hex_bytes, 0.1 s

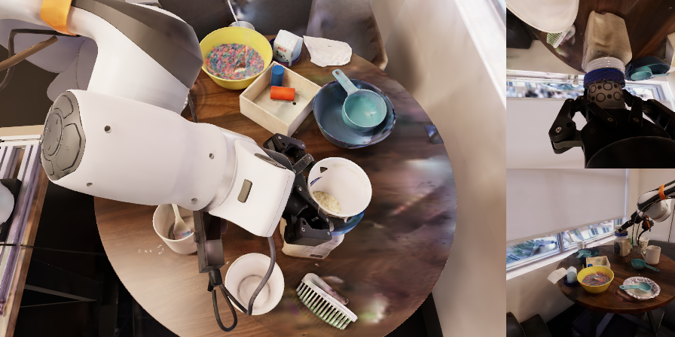R 113 429 176, 75 65 13, -17 0 99, 78. Camera 619, 1 89 46, 100 -1 0

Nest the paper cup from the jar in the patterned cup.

7A98007C28008008001A6
